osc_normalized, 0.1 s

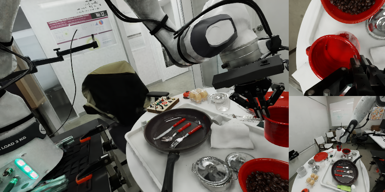R 640 -267 166, 11 -24 -96, -44 86 -27, 6. Camera 241 -483 450, 30 89 -34, 87 -40 -28

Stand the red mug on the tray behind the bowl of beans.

[0.007, -0.014, -0.056, 0.004, 0.000, 0.005, 1.00]
